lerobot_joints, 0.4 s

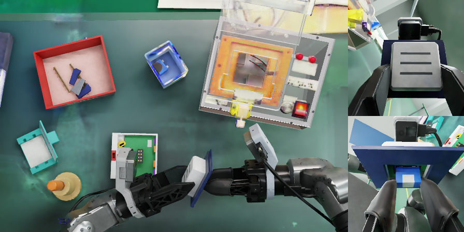R joints -17 -67 26 -7 81 40 63, 168 -80 135, -2 99 -10, 48 -8 -88, 26. L joints -2 23 -31 -8 -72 19 -40, 175 -49 137, 35 -90 27, -47 8 88, 50. Camera 169 -15 859, 15 -2 -99, -1 -100 1
{"right_j1.pos": -16.7, "right_j2.pos": -66.9, "right_j3.pos": 26.4, "right_j4.pos": -7.0, "right_j5.pos": 80.7, "right_j6.pos": 40.1, "right_j7.pos": 62.7, "right_grip.pos": 31, "left_j1.pos": -2.2, "left_j2.pos": 22.8, "left_j3.pos": -30.8, "left_j4.pos": -8.0, "left_j5.pos": -72.5, "left_j6.pos": 19.4, "left_j7.pos": -39.9, "left_grip.pos": 61}

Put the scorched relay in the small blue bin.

{"right_j1.pos": -18.4, "right_j2.pos": -64.5, "right_j3.pos": 25.8, "right_j4.pos": -8.0, "right_j5.pos": 82.3, "right_j6.pos": 40.4, "right_j7.pos": 60.5, "right_grip.pos": 0, "left_j1.pos": -3.0, "left_j2.pos": 23.0, "left_j3.pos": -33.0, "left_j4.pos": -7.5, "left_j5.pos": -72.3, "left_j6.pos": 21.1, "left_j7.pos": -40.0, "left_grip.pos": 11}
